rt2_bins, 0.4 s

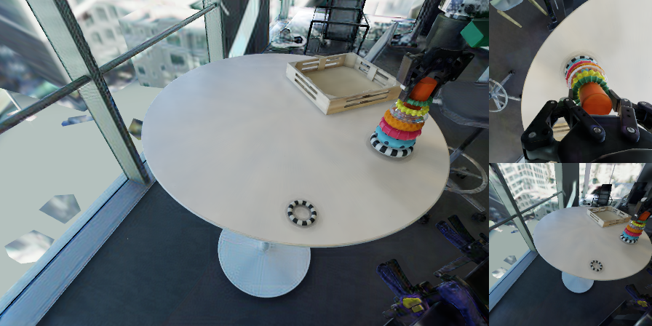R 515 -96 153, -2 0 -100, 33 94 -1, 63. Camera 276 493 443, 60 -33 -73, -48 -88 1

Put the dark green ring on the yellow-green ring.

0 128 128 128 128 128 128 190
